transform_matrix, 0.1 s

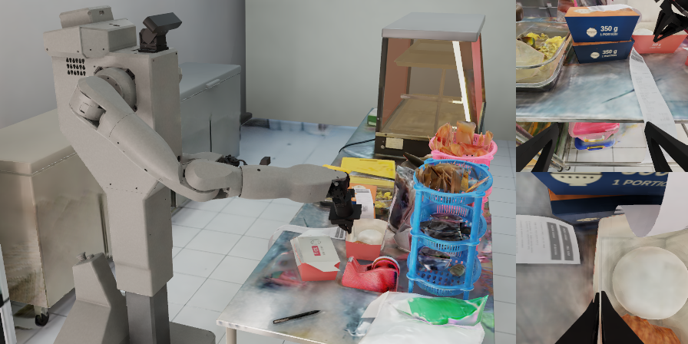R 755 90 57, 13 39 -91, 99 5 16, 2. L 445 253 91, 93 1 -36, 1 -100 0, 89. Base. Camera 1108 -1685 917, -34 88 -34, 93 36 0
right matrix: -0.111 0.985 0.129 0.755 0.919 0.052 0.390 0.090 0.378 0.162 -0.912 0.057; gripper: 0.002
left matrix: 0.358 0.012 0.934 0.445 0.003 -1.000 0.011 0.253 0.934 -0.001 -0.358 0.091; gripper: 0.089
base: 0.000 0.000 0.000

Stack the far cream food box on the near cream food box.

right matrix: -0.111 0.985 0.131 0.758 0.919 0.052 0.391 0.086 0.378 0.164 -0.911 0.061; gripper: 0.000
